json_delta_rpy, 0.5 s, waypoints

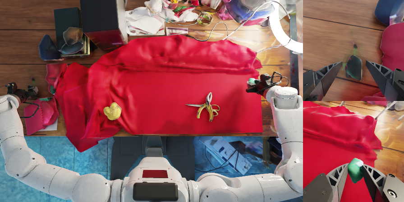R 436 -521 69, 43 12 -89, 26 -96 0, 30. L 394 706 43, 41 9 -91, 22 -98 0, 75. Camera 302 5 1123, 3 1 -100, 1 -100 -1

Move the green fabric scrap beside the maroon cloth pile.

{"right": {"position": {"x": -0.3, "y": 0.2, "z": -0.2}, "rotation": {"roll": 0.0, "pitch": -0.1, "yaw": 0.0}, "grip": 0.00}, "left": {"position": {"x": 2.4, "y": -1.7, "z": -29.2}, "rotation": {"roll": 0.1, "pitch": -0.5, "yaw": -1.4}, "grip": 0.82}}
